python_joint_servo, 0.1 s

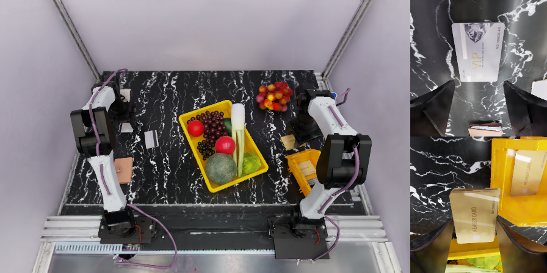R joints -2 100 79 -67 14 71, 314 -324 107, 3 -25 -97, -96 -28 4, 55. L joints 9 128 101 -53 2 10, 430 381 27, 17 0 -99, -1 -100 0, 65. Camera -172 14 963, 50 1 -86, 0 -100 -1
right.servo_j([-0.029, 1.745, 1.375, -1.166, 0.249, 1.245])
right.gripper.move(0.055)
left.servo_j([0.159, 2.242, 1.766, -0.930, 0.030, 0.168])
left.gripper.move(0.065)

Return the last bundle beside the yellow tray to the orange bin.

right.servo_j([-0.123, 1.581, 1.207, -1.118, 0.230, 1.104])
right.gripper.move(0.045)
left.gripper.move(0.066)
